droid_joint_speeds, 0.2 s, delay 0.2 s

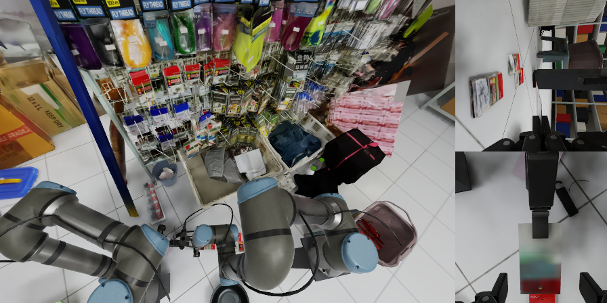R joints -3 -148 -112 -1 90 7, 160 176 162, 2 17 -98, 99 -17 -1, 77. L joints -31 -180 -128 -40 71 86, 168 230 114, -16 -97 -17, -3 -17 99, 3. Camera 49 112 1250, 53 -16 -84, -16 -98 8

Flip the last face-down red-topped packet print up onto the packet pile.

[-0.01, -0.01, -0.01, 0.07, 0.01, 1.99, 0.12, 0.03, -0.01, -0.03, 0.07, -0.01, 1.95, 1.00]
